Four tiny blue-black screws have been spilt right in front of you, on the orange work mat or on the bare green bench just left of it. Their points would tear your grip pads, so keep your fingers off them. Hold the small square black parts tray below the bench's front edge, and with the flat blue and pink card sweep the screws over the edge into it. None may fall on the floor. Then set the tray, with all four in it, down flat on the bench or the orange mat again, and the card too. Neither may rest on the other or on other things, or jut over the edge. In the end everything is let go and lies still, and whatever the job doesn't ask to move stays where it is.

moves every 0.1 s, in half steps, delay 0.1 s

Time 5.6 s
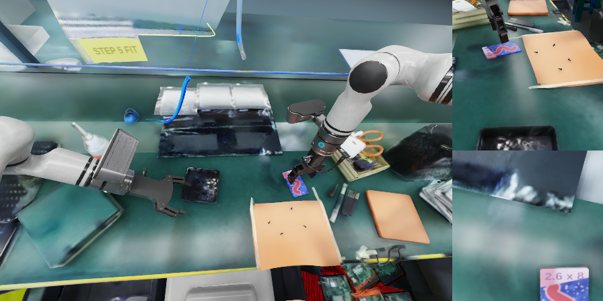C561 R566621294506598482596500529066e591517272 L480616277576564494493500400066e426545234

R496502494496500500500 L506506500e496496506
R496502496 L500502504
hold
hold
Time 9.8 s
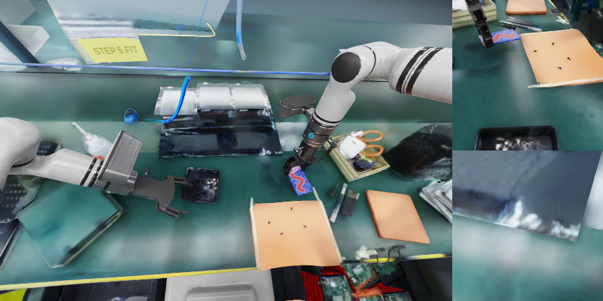C561 R563622302505598482596500529053e581518275 L481617277576564494492499400066e426545234

hold
hold
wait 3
L504510502500500500477
L508522502500500500477
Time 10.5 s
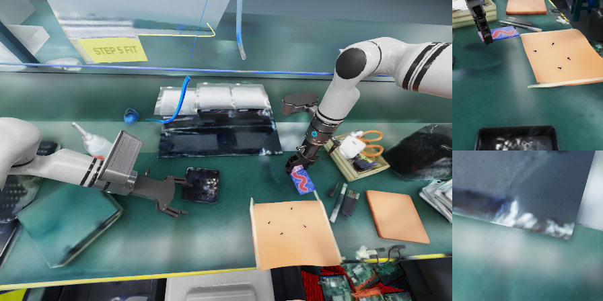C561 R564621302505598482596500529053e582517275 L481618277576565494492500400061e426545235

L514526503500500498486
L514524503
L514520503500500500478
L514520503500500500478
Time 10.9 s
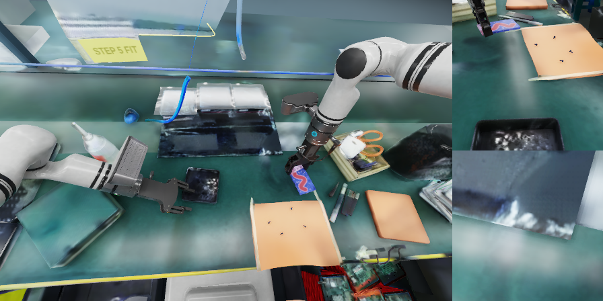C561 R564621302505598482596500529053e582517275 L483623277576564494492500400039e428544238

L512522499500500500487
L512518501
L510516501
L508508500500500498478
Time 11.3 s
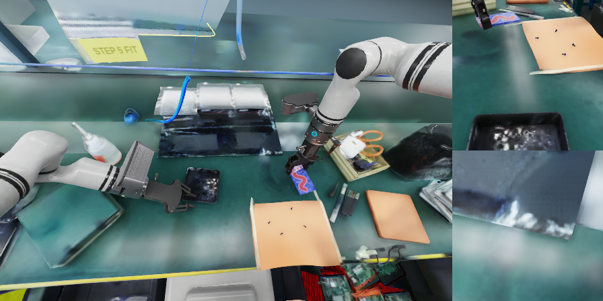C561 R564621302505598482596500529053e582517275 L484627277576565494492500400022e430544240

L506500502500500498478
L504498502500500498489
hold
hold
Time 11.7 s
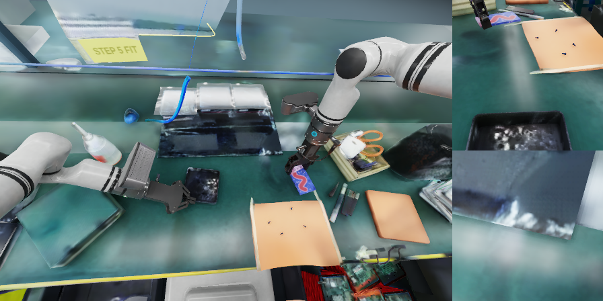C561 R564621302505598482596500529053e582517275 L485628277576564494492500400002e431544242

hold
L502488500
L502480498
L499470478
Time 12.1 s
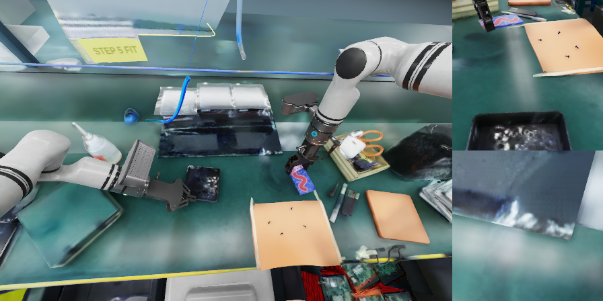C561 R564621302505598482596500529053e582517275 L485626278577564495492500400002e430544240

L498464466
L498480472
L499498486
L500500494
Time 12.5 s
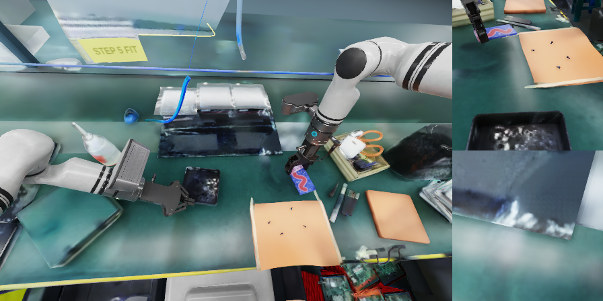C561 R564621302505598482596500529053e582517275 L485621274577564494492500400002e428547232

L500500496
L500502496
hold
hold
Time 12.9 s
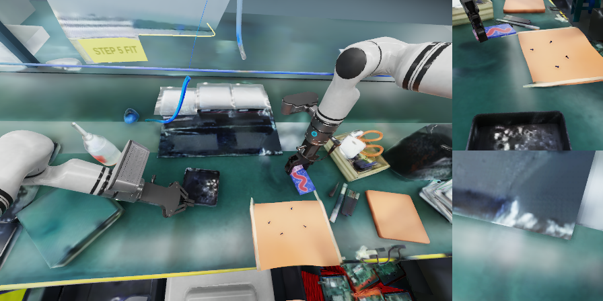C561 R564621302505598482596500529053e582517275 L485621274577564494492500400002e428547232

hold
L503498488
L501500476
L500504466
L499502472498496502499
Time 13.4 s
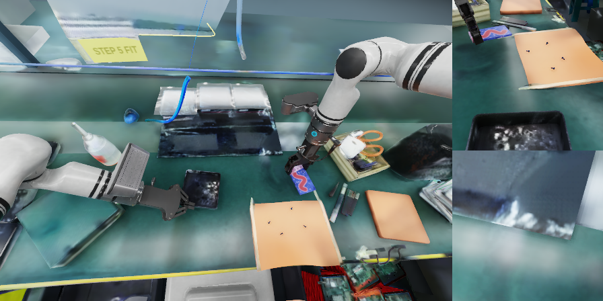C561 R564621302505598482596500529053e582517275 L485621271577564494492501400002e428548229

L499502472
L500502470
L500502468
L500502470e488500465
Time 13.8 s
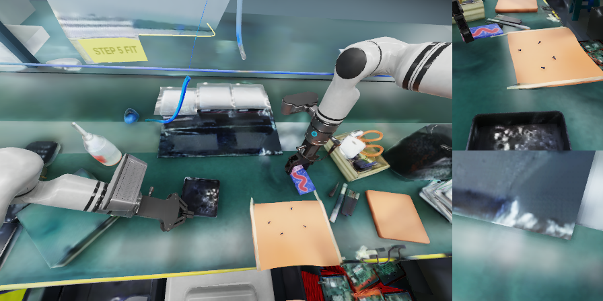C561 R564621302505598482596500529053e582517275 L485621265576565495493500400002e428549221

L500504468500496498499e488498463
L493502474
L493504476
L495502476
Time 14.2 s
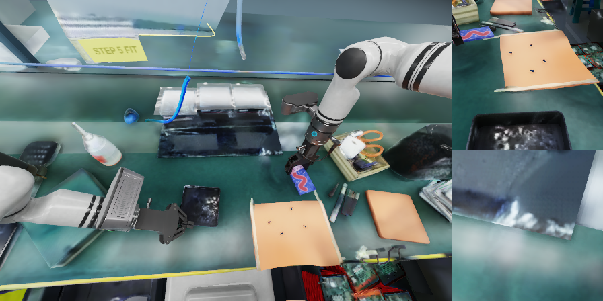C561 R564621302505598482596500529053e582517275 L486621260577564496494501400002e427549215

L498502472
L498502468498498502499
L500502468
L500502468498496500499e492492466
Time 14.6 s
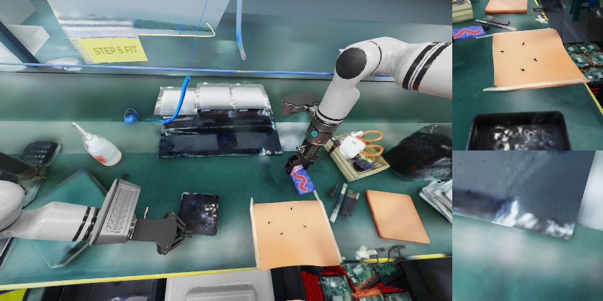C561 R564621302505598482596500529053e582517275 L485621253576564496495500400002e427549208

L500502470e490492465
L493504478
L495504478
L497502474500498500499
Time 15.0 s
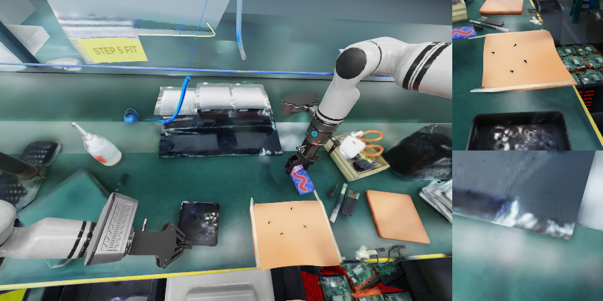C561 R564621302505598482596500529053e582517275 L486621249577564497496500400002e427548203

L496502470
L496504470500496502499
L496504470
L498504470e494488468
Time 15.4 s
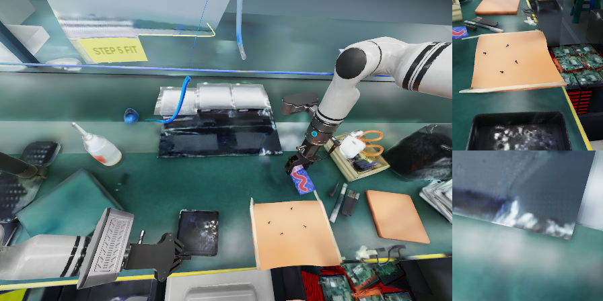C561 R564621302505598482596500529053e582517275 L486621243577564498497500400002e427547197

L497502476e491488476
L493502476500496500499
L496502472
L498504470
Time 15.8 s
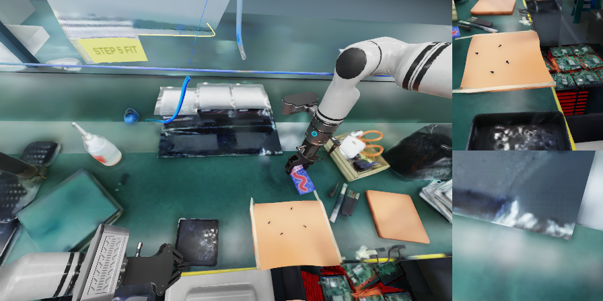C561 R564621302505598482596500529053e582517275 L486621237577564499498500400002e427545192

L498504472
L496502470500496502499
L496502470
L495504474
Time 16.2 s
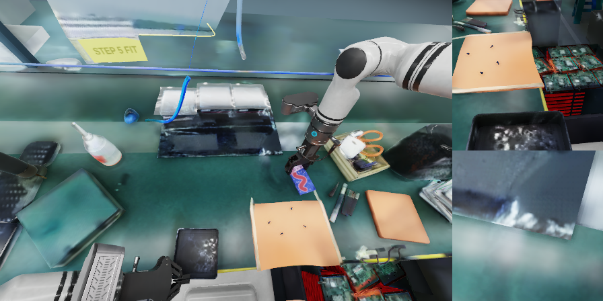C561 R564621302505598482596500529053e582517275 L486621232577564500499500400002e429544186

L497504474
L498502472
L496502470498496500499
L496504470
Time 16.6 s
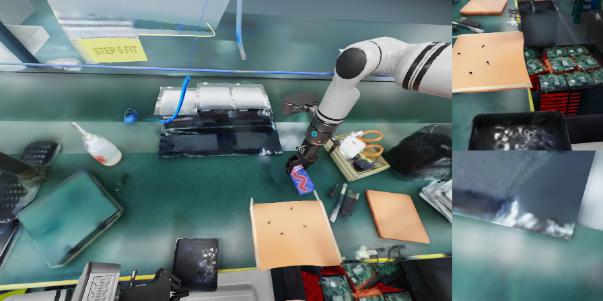C561 R564621302505598482596500529053e582517275 L486621226577564500500500400002e430542182

L498502468
L498502468
L497502476
L497502476500496502499
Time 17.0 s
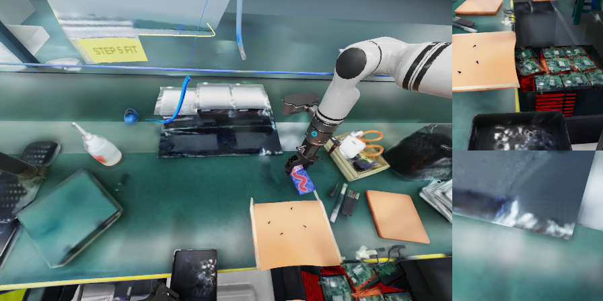C561 R564621302505598482596500529053e582517275 L486622220577564501501500400002e432540177

L498502472
L498502466
L498502470
L498502470
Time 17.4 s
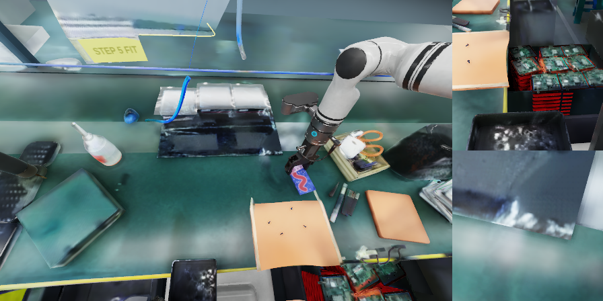C561 R564621302505598482596500529053e582517275 L486622215577564502502500400002e434537173

L498502470498496500499
L497502474
L499508476
L499514474
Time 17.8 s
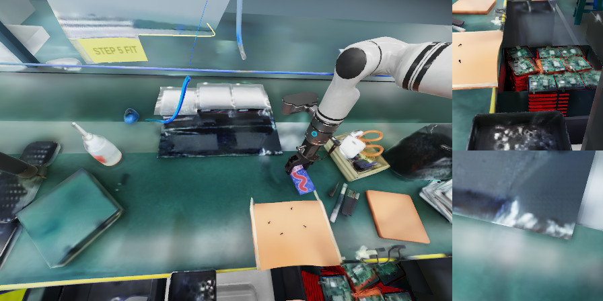C561 R564621302505598482596500529053e582517275 L486622209577564503503500400002e436535170

L501516474
L503516476500496500499
L505516476
L503510484
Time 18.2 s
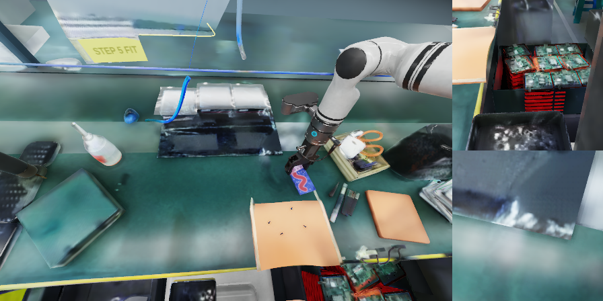C561 R564621302505598482596500529053e582517275 L487625204577564503504500400002e437534169

L504514496
L504524500
L506530500
L506530500
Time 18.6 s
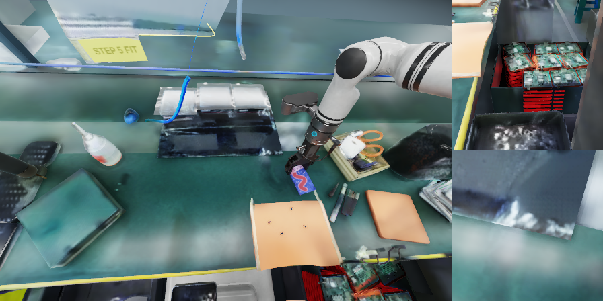C561 R564621302505598482596500529053e582517275 L487629202577564504505500400002e438535170

L504518502
L504518504
L506524502e491508512
L506528502e491510516
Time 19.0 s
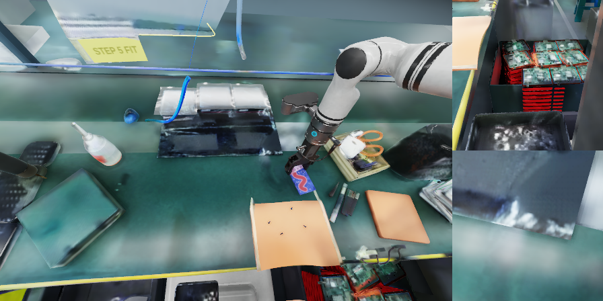C561 R564621302505598482596500529053e582517275 L489633202577564504505500400002e439538173

L502528502
L504530502
L508528506
L508528506
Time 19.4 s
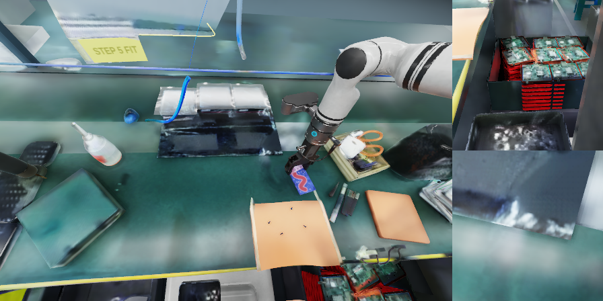C561 R564621302505598482596500529053e582517275 L490639202577564503504500400002e438541176

L508528506
L515520513
L521512519
L525508517e496504506
